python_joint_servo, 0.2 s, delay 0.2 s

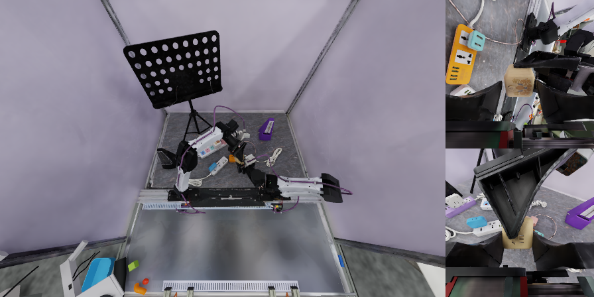R joints 76 51 18 19 49 5, 184 -75 175, 88 45 -16, 46 -88 8, 57. L joints -44 116 104 -64 51 5, 198 -65 187, -44 -67 -60, -62 -26 74, 79. Camera -151 35 941, 48 0 -88, 0 -100 -1
right.servo_j([1.327, 0.888, 0.319, 0.338, 0.859, 0.093])
right.gripper.move(0.057)
left.servo_j([-0.766, 2.030, 1.813, -1.118, 0.894, 0.087])
left.gripper.move(0.079)

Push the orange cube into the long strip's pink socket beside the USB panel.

right.gripper.move(0.044)
left.servo_j([-0.766, 2.030, 1.813, -1.114, 0.893, 0.087])
left.gripper.move(0.044)
